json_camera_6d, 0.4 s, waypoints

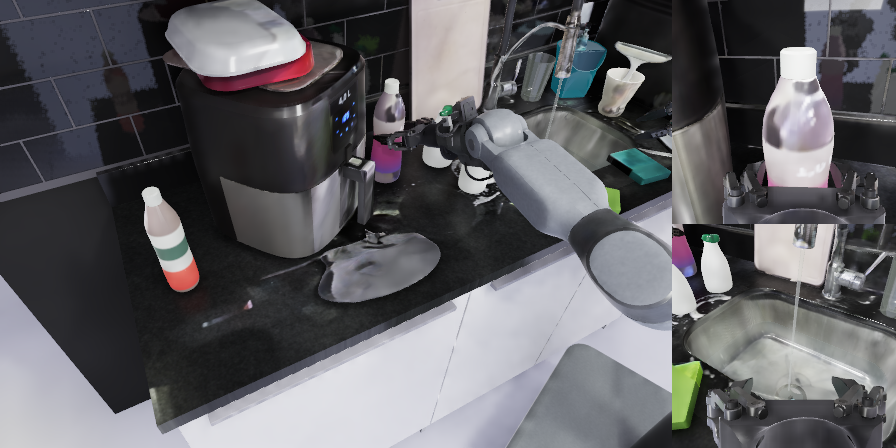R 718 -228 1050, -69 18 70, 49 -60 63, 89. L 117 -211 1010, -62 -22 75, 74 -46 48, 73. Camera 842, -2 -73 -68
{"right": {"position": [0.718, -0.228, 1.050], "rotation": [-0.539, -0.777, -0.326, 0.486, -0.603, 0.632], "gripper": 0.089}, "left": {"position": [0.117, -0.211, 1.010], "rotation": [-0.246, -0.860, -0.448, 0.745, -0.463, 0.480], "gripper": 0.073}}

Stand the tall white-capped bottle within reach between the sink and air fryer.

{"right": {"position": [0.718, -0.228, 1.050], "rotation": [-0.539, -0.777, -0.326, 0.486, -0.603, 0.632], "gripper": 0.089}, "left": {"position": [0.120, -0.209, 1.014], "rotation": [-0.248, -0.861, -0.445, 0.746, -0.462, 0.480], "gripper": 0.055}}
